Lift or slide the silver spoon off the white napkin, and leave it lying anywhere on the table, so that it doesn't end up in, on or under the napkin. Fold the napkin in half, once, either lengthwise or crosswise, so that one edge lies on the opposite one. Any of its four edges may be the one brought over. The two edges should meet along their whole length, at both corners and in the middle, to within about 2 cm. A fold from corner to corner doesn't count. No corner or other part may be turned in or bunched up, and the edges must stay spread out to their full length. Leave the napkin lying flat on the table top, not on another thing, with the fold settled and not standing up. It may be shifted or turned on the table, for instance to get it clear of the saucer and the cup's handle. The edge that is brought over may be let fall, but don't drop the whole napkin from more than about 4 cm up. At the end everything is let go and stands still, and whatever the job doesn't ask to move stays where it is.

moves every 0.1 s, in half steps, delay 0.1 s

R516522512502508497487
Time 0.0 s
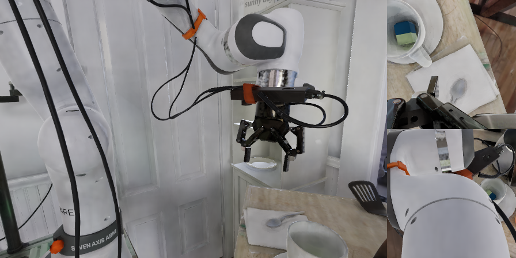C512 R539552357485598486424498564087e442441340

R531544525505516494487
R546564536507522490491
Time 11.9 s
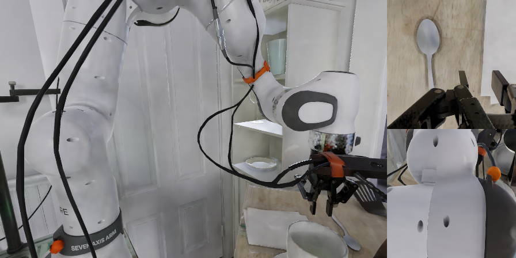C512 R579587362500600502404500526032e483452354

R481492491
R486492495
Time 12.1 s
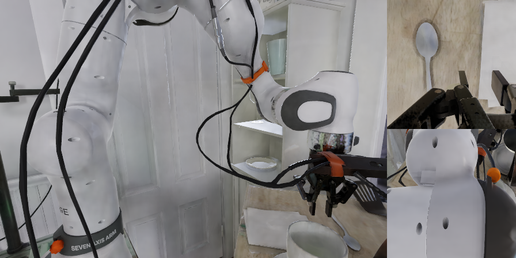C512 R578586361500600500403500525032e482452355

R494494498
hold
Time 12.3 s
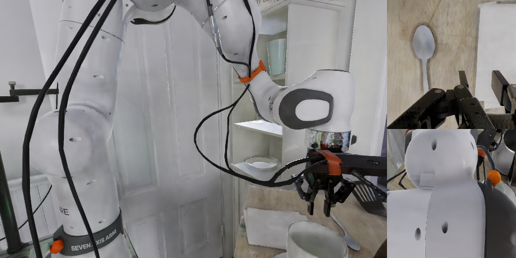C512 R577586361500600500403500525032e481451354

hold
R503504500
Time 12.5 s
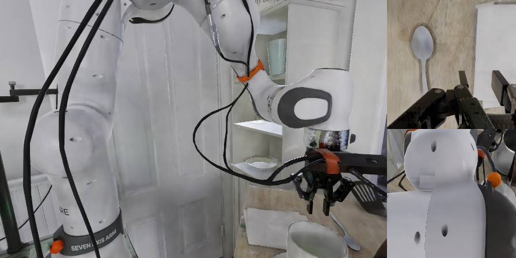C512 R576585361501600499403501525032e480451354

R503504500
R503504500
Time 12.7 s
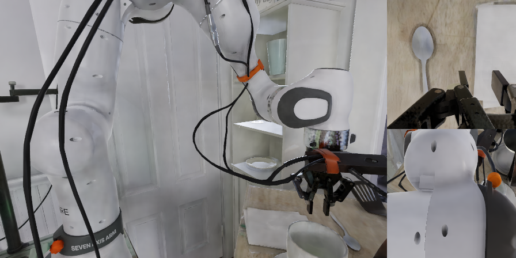C512 R576585361501600499403501526032e480451354

R503504500
R503504500
R503504500
R503504500
R503504500
R494530501
R486556502
R485568504
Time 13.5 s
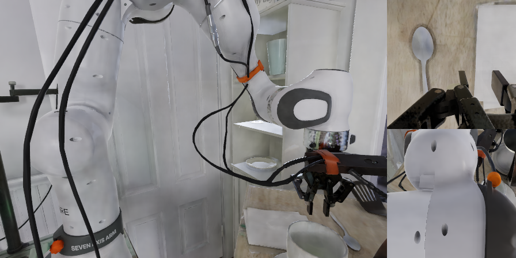C512 R576586360501600499403501526032e481451354

R486570505
R494554508
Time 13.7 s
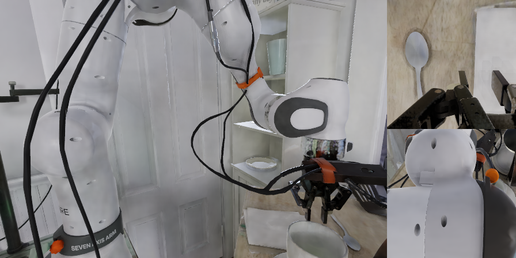C512 R575591360501600498403501526032e483452355

R499538509
R502522511
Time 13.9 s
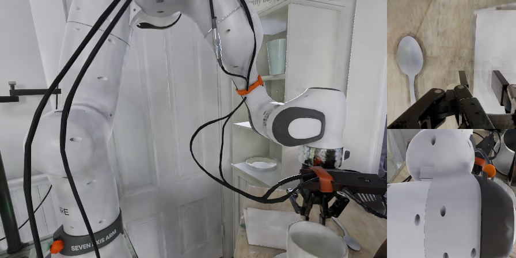C512 R574596360501600497403501525032e485454356

R502512511
R502506511506500499478
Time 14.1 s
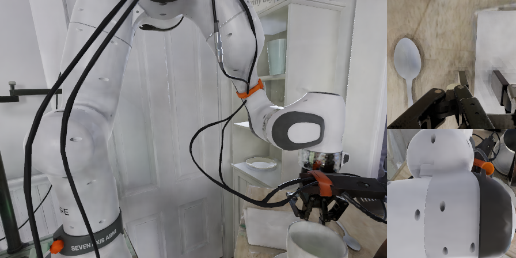C512 R574598360501600497403501525032e486455356

R502502511506500499478
R502502511507500500471
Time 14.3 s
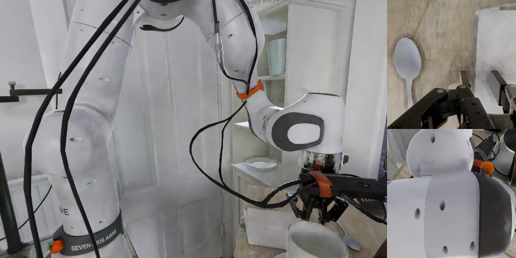C512 R574598360501600497403502525025e487455356

R500502510506500502480
R500502510506502502489
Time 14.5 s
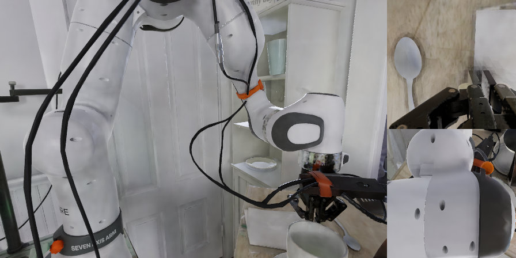C512 R574598360501600497403502525010e487455356

R500502507504500501492
R502498504504498501492
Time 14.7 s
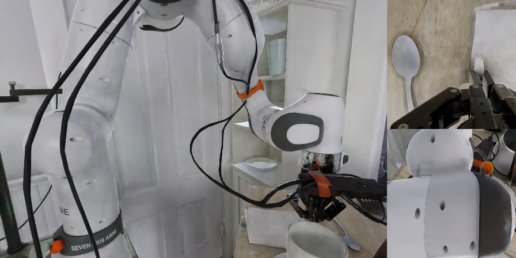C512 R574598361501600498403501526008e487455356

R504492501502498501492
R515484506
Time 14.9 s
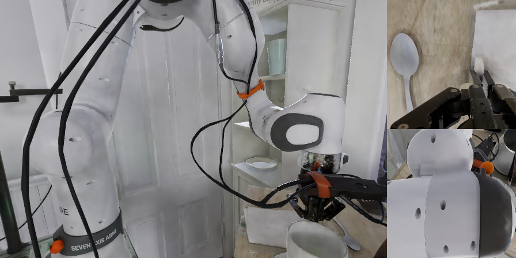C512 R574598361501600499403501526008e487455356

R528474513
R539456518
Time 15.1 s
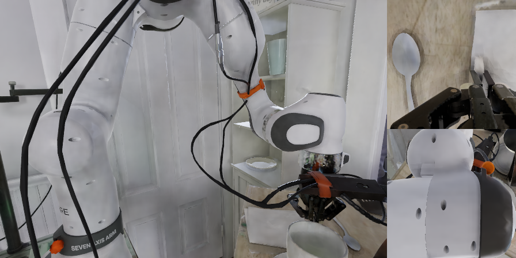C512 R575598361501600500403501526008e487455356

R543444519
R533426516
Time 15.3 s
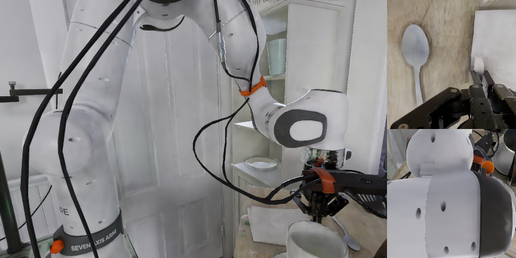C512 R578595362502600500403502525008e487455356

R518412513
R499402509
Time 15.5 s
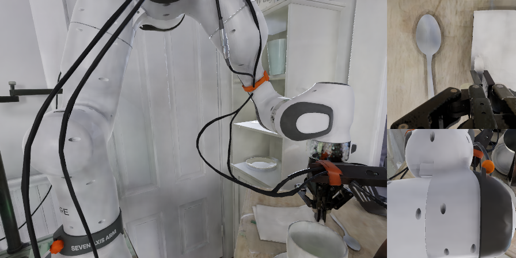C512 R581591364502600501403502525008e486455356

R484394505
R480418500
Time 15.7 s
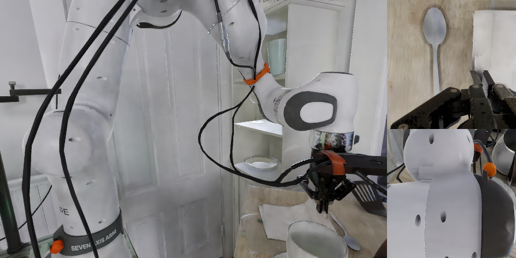C512 R582585365502600502403501524008e484453355

R481444496493502502492
R484470491493504502492
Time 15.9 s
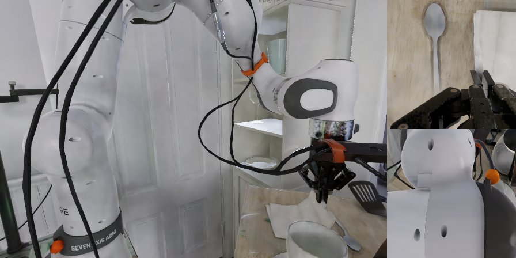C512 R582579366502600503403501524008e481451355

R483488490493504502492
R484494488492504504492
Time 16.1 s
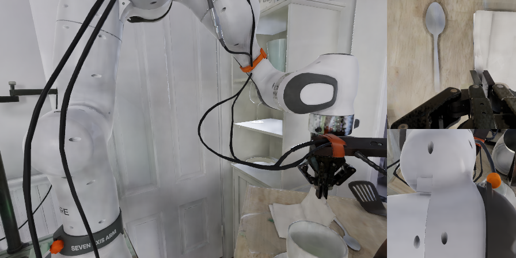C512 R582577366502600503403501524008e479450354

R484494488493502502492
R487492491493502502492
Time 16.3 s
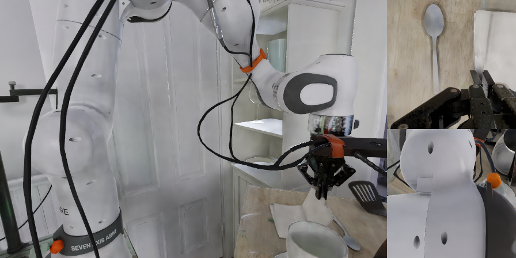C512 R581578366501600502403501525008e479450354

R491492496
R494492498
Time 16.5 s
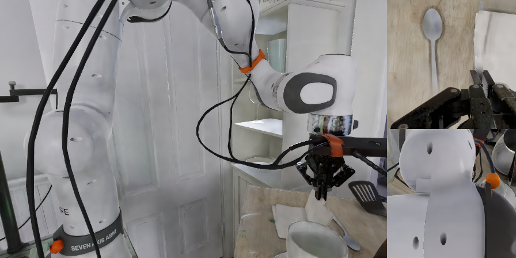C512 R580577365501600500403501525008e479450354

R496494499
hold
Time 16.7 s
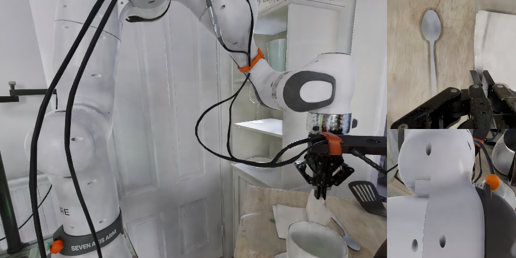C512 R580577365501600499403501526008e478450354

hold
hold
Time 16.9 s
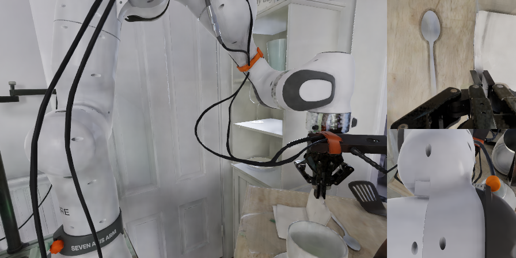C512 R579576365501600499403501526008e478450354

hold
hold
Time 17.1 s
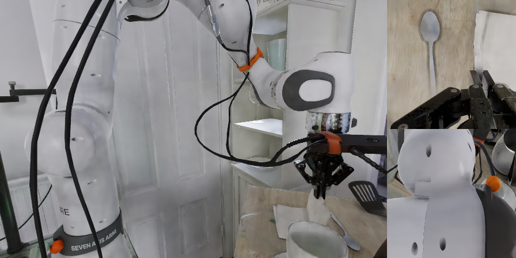C512 R579576365500600499403501526008e478449354

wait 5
R477500508
R449500515
R425502522
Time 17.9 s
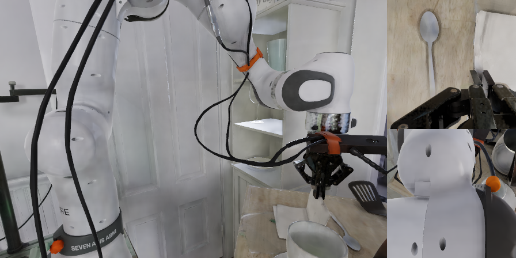C512 R578577365500600499403500525008e477449354

R411504524
R408510524
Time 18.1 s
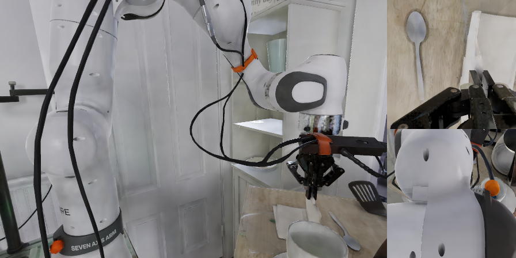C512 R573577366499600499403499525008e475448354

R408518524
R413530521502502494492
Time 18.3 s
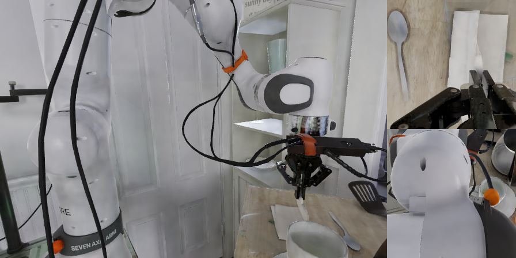C512 R566579368498600499403499525008e471446354

R419540520502502494492
R427550519
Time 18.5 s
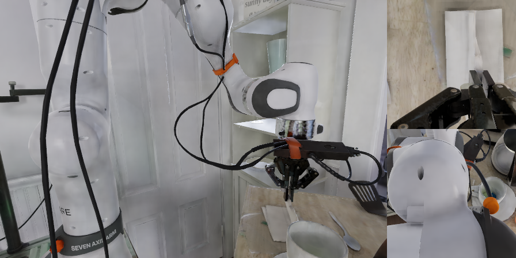C512 R560581370499600499403499525008e468445353

R433556518
R445558514
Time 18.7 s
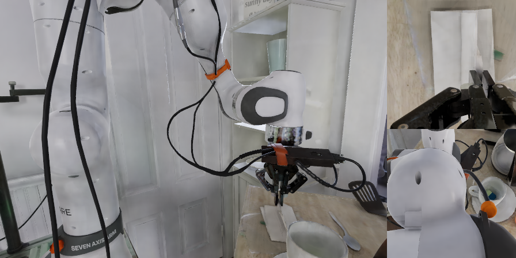C512 R554586371499600499403499525008e467445353

R455558514
R470548510
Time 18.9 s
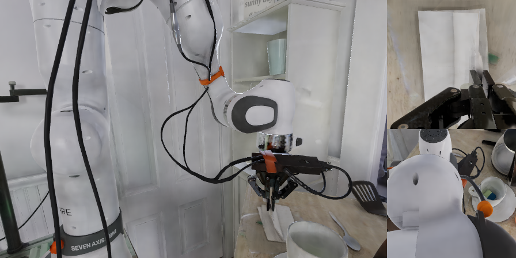C512 R549590372499600499403499525008e467445354

R484540508
R497526508502502497514
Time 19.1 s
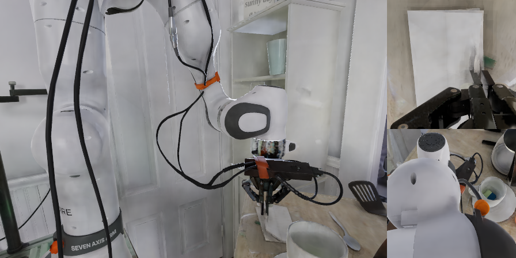C512 R546593373499600499403500524008e467445354

R505518506
R508510506502504497524
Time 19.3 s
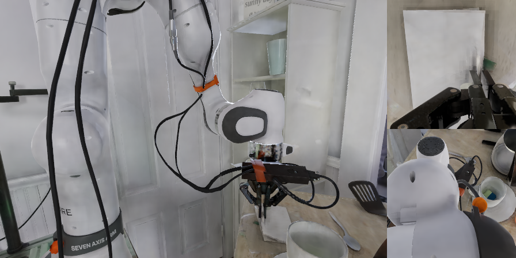C512 R545595373500600499403500524013e468445355

R510506507502504497515
R510500507502504497507
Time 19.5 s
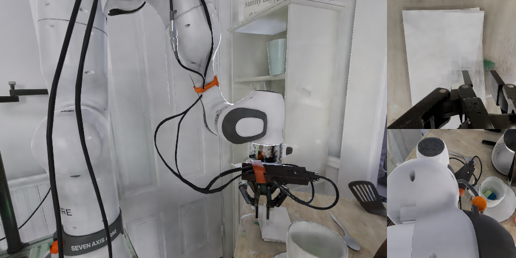C512 R545595373500600499403500524029e468446355

R510492507
R509466504503502500507
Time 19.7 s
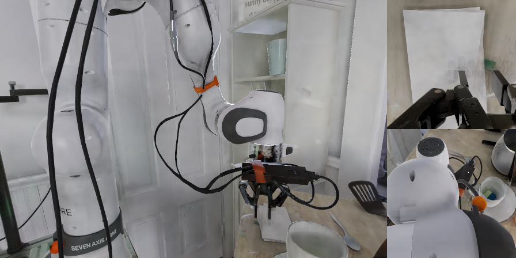C512 R545595373500600499403500525033e468446355

R509438504503502500507
R513394502503502500529
